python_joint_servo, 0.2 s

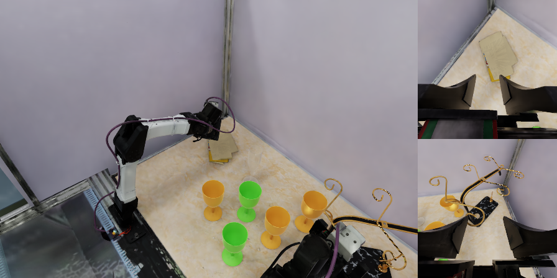R joints 3 57 58 -12 14 1, 352 -326 315, 96 -19 -20, -19 -98 3, 87. L joints -1 104 84 -25 -31 -25, 474 376 154, 61 51 -61, 62 -78 -4, 59. Camera -107 -362 1019, 45 57 -69, 78 -62 0
right.servo_j([0.059, 0.997, 1.013, -0.217, 0.251, 0.018])
right.gripper.move(0.087)
left.servo_j([-0.013, 1.810, 1.464, -0.436, -0.548, -0.435])
left.gripper.move(0.059)

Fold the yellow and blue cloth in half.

left.servo_j([-0.008, 1.793, 1.460, -0.420, -0.531, -0.431])
left.gripper.move(0.060)
